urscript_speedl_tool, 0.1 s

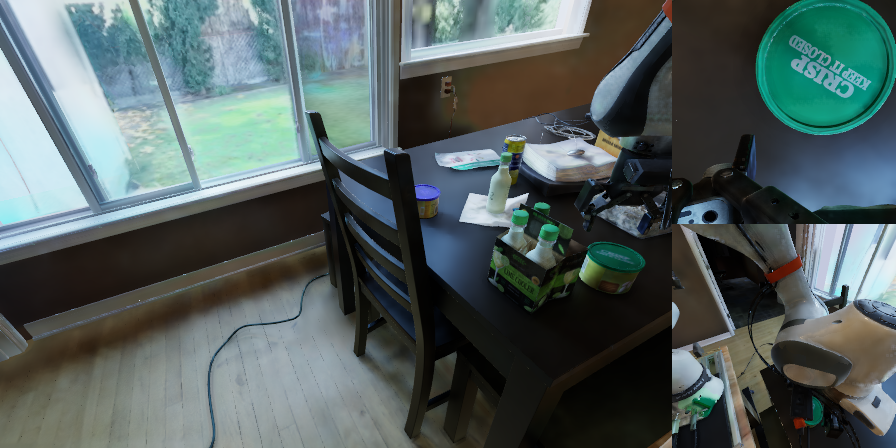R 510 399 526, 0 100 1, -97 0 24, 88. Camera 494, -4 54 84, 100 8 0

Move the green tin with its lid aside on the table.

speedl(in_tool([-0.001, 0.004, 0.019, 0.00, 0.00, 0.00]), a=5)
rq_move(0)
